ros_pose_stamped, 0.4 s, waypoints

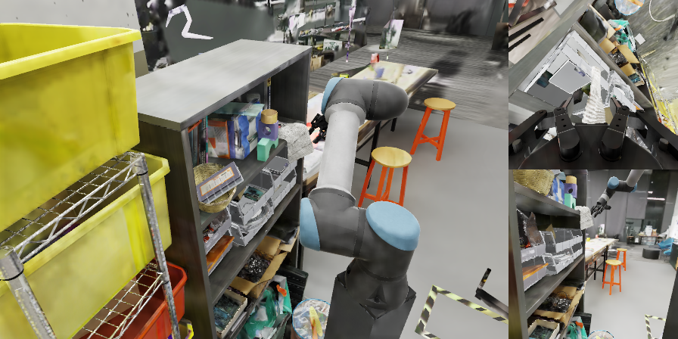R 761 -370 -13, 24 53 -81, -97 21 -14, 60. Camera -353 534 721, 74 -39 -54, -47 -88 0
pose: {position: {x: 0.7612, y: -0.3697, z: -0.0129}, orientation: {x: -0.613, y: 0.728, z: 0.134, w: 0.277}}
gripper: {position: 0.0602}

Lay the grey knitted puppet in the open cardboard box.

pose: {position: {x: 0.7693, y: -0.3495, z: -0.0398}, orientation: {x: -0.613, y: 0.727, z: 0.135, w: 0.277}}
gripper: {position: 0.0603}
